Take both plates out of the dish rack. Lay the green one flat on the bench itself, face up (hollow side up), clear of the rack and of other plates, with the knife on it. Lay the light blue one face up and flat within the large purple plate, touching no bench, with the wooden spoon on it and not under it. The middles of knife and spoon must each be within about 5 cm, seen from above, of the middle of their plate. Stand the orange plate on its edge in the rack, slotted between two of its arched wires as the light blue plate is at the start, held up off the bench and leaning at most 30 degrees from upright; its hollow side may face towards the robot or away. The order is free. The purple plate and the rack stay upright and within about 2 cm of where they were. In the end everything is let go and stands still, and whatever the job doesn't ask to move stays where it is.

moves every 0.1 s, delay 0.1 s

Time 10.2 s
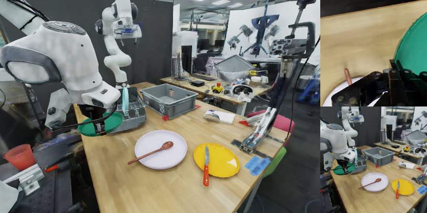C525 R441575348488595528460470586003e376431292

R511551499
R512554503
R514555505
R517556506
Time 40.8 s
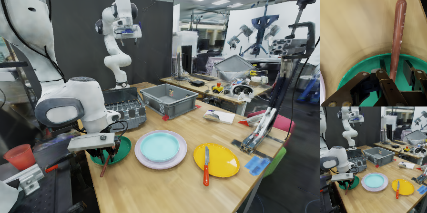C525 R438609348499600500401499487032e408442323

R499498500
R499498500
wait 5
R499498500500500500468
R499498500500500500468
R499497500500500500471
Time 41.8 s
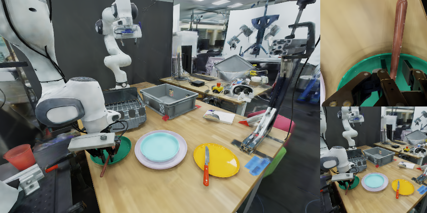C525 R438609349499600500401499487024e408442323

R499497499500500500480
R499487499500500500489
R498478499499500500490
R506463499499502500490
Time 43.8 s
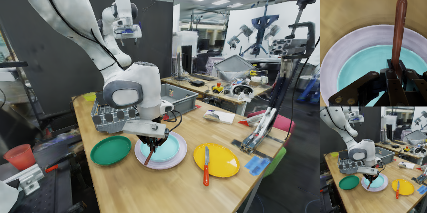C525 R487601352499600502403499526010e419448323

R508520501
R508514501
R507511500
R507511500
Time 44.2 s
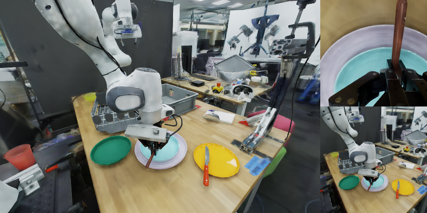C525 R488605353499600501403499526010e422451324

R505511499
R504509499
R502506500
hold
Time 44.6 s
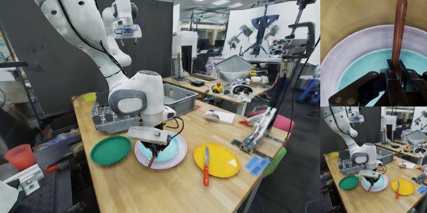C525 R489607352499600501404499528010e423452325

hold
R499498500
R499498499
R499498499
R499498499
R499498499
R499498499
R499498499
R499498499
R499498499500499500522
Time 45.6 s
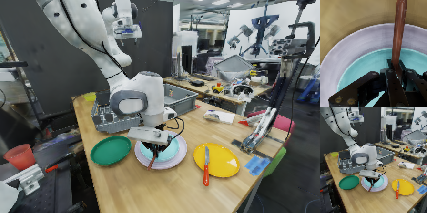C525 R490608353499600501404499529010e424453326

R499497499500499500522
R499488499500499500521
R499478499500499500513
R503463496
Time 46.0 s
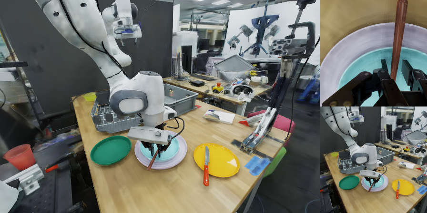C525 R490607353500600501404499528030e423452325

R505451491
R523456479499502501500
R540466469
R554481463
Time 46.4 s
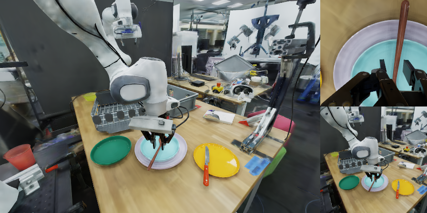C525 R495595351500600501404500528032e420448321

R564493460499501501500
R568502462
R570507464499500502500
R567510469
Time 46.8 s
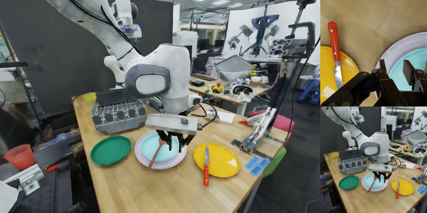C525 R512589339501600501406501533032e423449316

R563511473
R554511479
R547511484499498502500
R532511492499497501500e521524506
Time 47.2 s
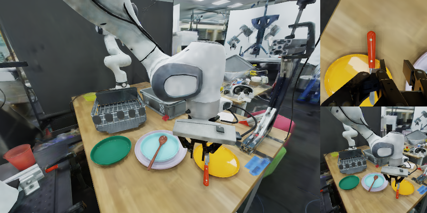C525 R528589329501600501406501535032e432455314

R519510498499497501500
R509510502499497502500
R504508504500497502500
R503507504500497502500
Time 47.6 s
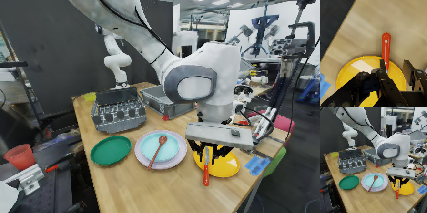C525 R534590327501600500406501535032e435459314

R503506503500497502500
R503506503
R502505503
R501504502
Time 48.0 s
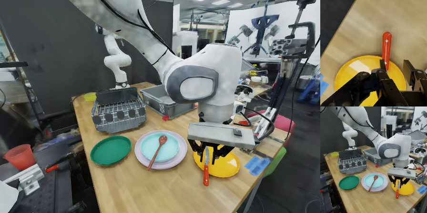C525 R535591328500600499405500533032e436460315

hold
hold
hold
R499498500
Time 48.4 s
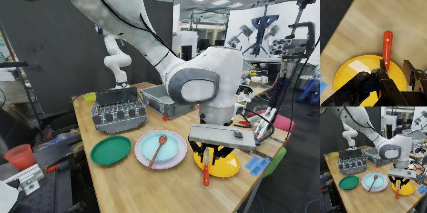C525 R535592328499600500405500532032e437461315

R499498500
R499498500
R499498500
R499498500
R499498500
R499499500
R498508495500500500510
R497517491500500500510
R496529485500499500507
R496539481
R498543484
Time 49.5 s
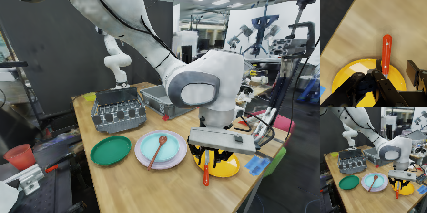C525 R534595326498600500405498532042e438463315

R500543489
R501537496
R503531501501499497500
R504521503502499497500
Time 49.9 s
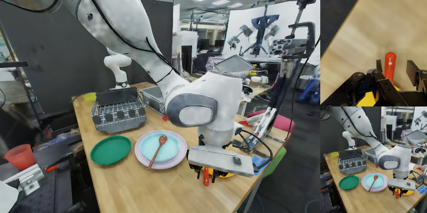C525 R532605322498600499405498532042e441467315

R505513503502499498500
R505507502
R506505502
R506504502
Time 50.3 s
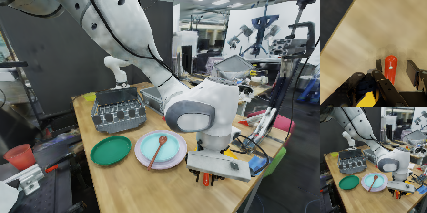C525 R532608322498600499405498531042e443469315

R505505503
R504505502
R503505501
R502504500
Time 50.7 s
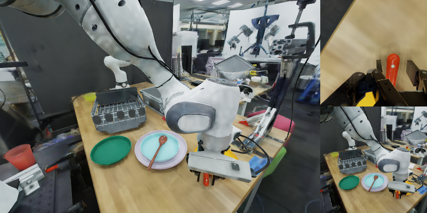C525 R533609322499600500405499531042e443469314

R501502500
hold
hold
hold
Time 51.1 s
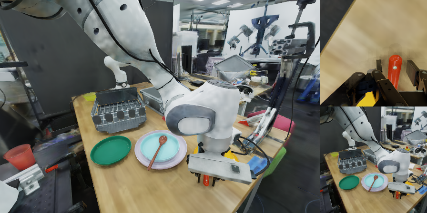C525 R534610322499600500405499531042e444470314

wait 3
R499499500500500500460
R499498500500500500460
R499498500500500500461
R499498500500500500470
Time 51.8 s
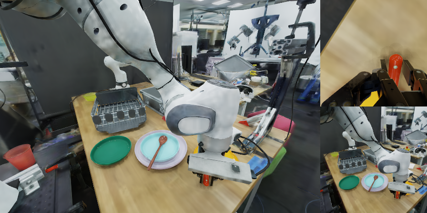C525 R534610322500600500405499531025e443470314

R499486500500500500479
R499474500500500500482
R490455502500498500482
R479441503499495501482
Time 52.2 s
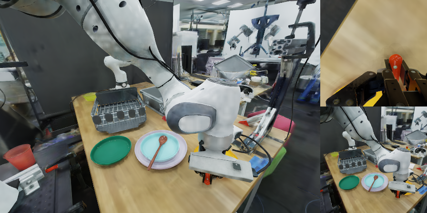C525 R535607323501600501405500531018e442468314

R450450506498488501490
R424465509497483501490
R404481511496478502490
R395491512495476501490
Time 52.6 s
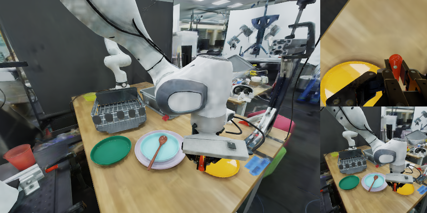C525 R523595327500600501402500518018e433456313

R394494512496475500490
R396492511496475499490
R398490510497475498490
R400488510497475498490
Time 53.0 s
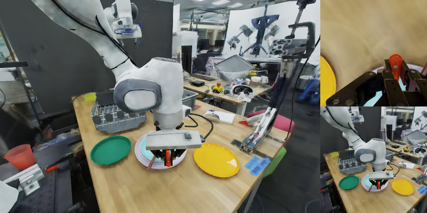C525 R498597332499600499400499497018e422447314

R403488510497475498490
R406488511498475498490
R414488510498477498490
R421489509499479498490
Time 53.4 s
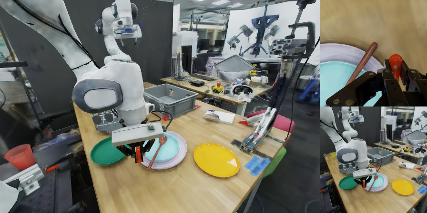C525 R472596337500600496404499472018e409440313

R436497507499483498490
R448505506499487498490
R466517503500492498490
R480527502500496498490
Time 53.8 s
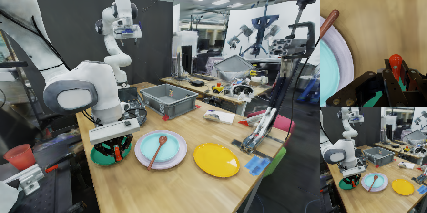C525 R453597340501600495411499455018e402437312

R490529501
R495530500
R498522501
R500513502
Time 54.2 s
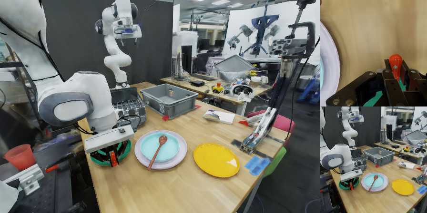C525 R449604339502600496412500452018e407439316

R502506504
R502501504
R502500504
R501499503
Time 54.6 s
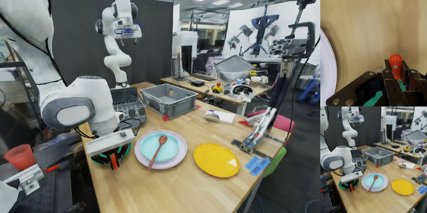C525 R450607339502600495412499452018e410441318

R500500503
hold
hold
hold
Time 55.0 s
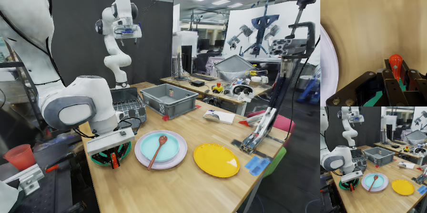C525 R450606340503600495412500453018e410441318

hold
hold
R500500499500500500518
R500500500500500500518
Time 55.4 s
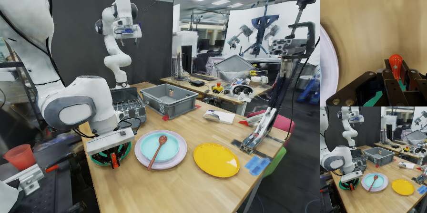C525 R450606340503600495412500453018e410441318

R500488500500500500518
R500476500500500500511
R512460499501500499500
R523447497502500497500
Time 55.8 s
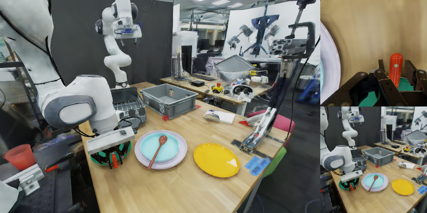C525 R450605341503600495412501453036e408440317

R547455493504500494500
R565469490506500492500
R575487489507500491500
R582500490507499491500
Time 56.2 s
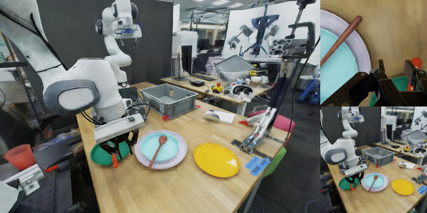C525 R465593340511599500411510455036e403437310

R585509493507499490500
R587514496508499490500
R589515497508499490500
R590515498508499490500
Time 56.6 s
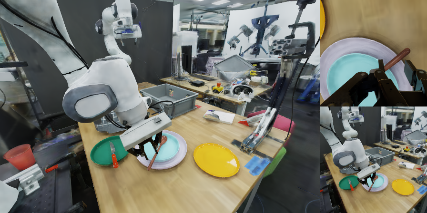C525 R490592337523597507413524457036e414441309

R587514498508499490500
R583513499508499491500
R571511500507499492500
R561510501506499493500
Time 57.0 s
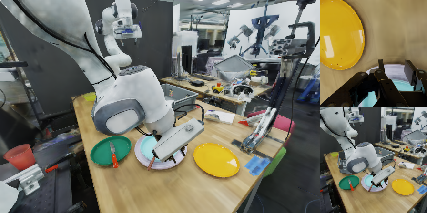C525 R515595335533593514416536460036e428450305

R540507502504499495500
R523505504503498497500
R511502504502498499500
R505499503
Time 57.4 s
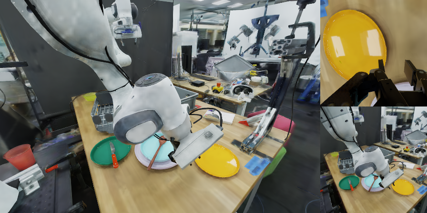C525 R526597335538591517417541462036e435457301

R503498501
R502498499
R501499498
hold
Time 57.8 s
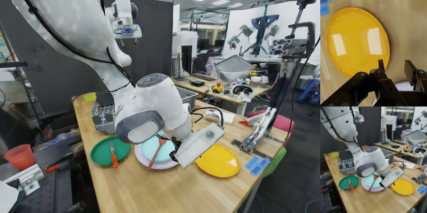C525 R527597336538591518418542461036e436457300

hold
hold
hold
hold
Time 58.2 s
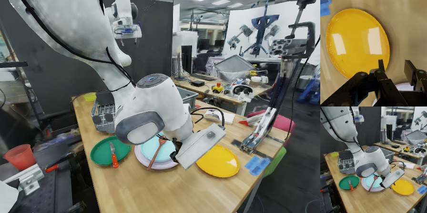C525 R527597336538591519418542461036e436457299

hold
hold
hold
R504509502499500500481
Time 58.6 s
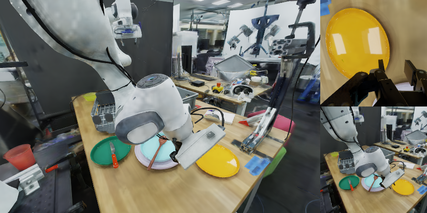C525 R527597336538591519418542461036e436458300

R508518504499500500481
R512526506499500500484
R515530507499500500493
R516529506
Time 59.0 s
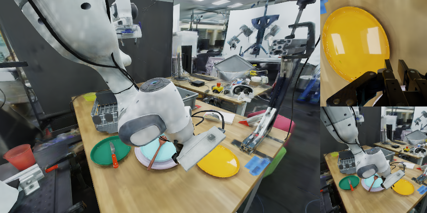C525 R528601337537591519418541461017e438460301

R516526504
R513520502
R511514501
R510509501
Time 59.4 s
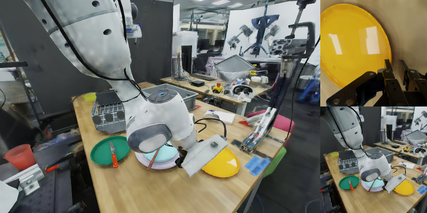C525 R531609338535592518417540461017e443467302

R509506501
R507504500
R505502500
R504501499
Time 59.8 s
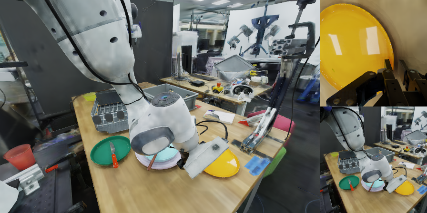C525 R532610339536592519417540461017e444468303

R503501499
R503501499
R503501498
R503501499
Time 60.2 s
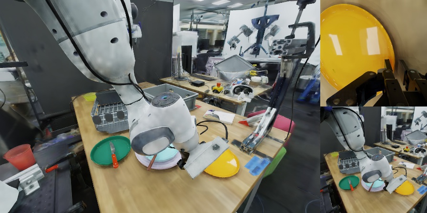C525 R533610339536591518417541461017e445469303

R502501499
hold
hold
hold
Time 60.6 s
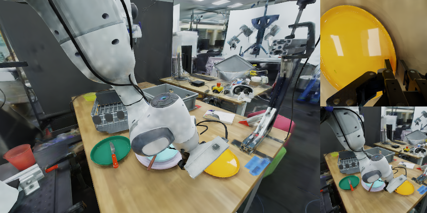C525 R533610339538591518418542460017e445469304

hold
R499501500500500500483
R499502500500500500483
R499502500500500500486
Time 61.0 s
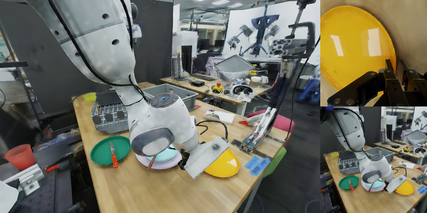C525 R533610339538591518418542460009e445469304

R500500501501500500495
R500489501
R500478501
R499462501
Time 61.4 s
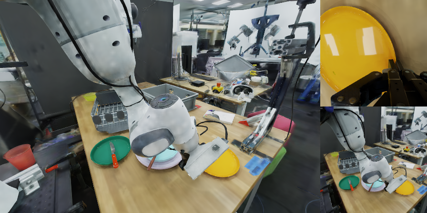C525 R534610339538591518418542461004e444468304

R498448501
R488439503500500503496
R477435505499501505497
R456437513497501508497
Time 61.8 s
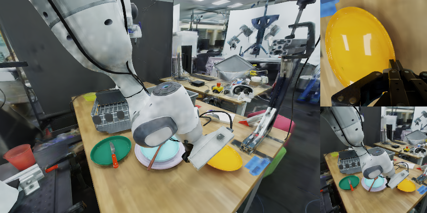C525 R536598340539590519419543460003e439462304

R439440521496502510497
R425442528495502512497
R419443530494502513497
R418443528494503513497
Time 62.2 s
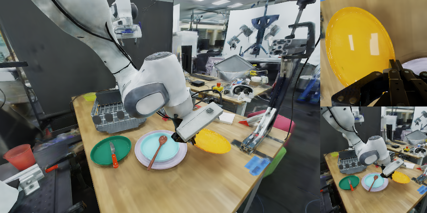C525 R524586349531594516416535459003e428451306

R419443524493503512497
R421444521493503512497
R421446521493503512497
R422448522493503512497
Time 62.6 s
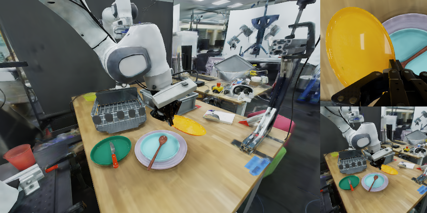C525 R502570362517598510411520459003e408439310

R422449522493503512497
R423452523493503512497
R423454523493503513497
R424458524493503513497
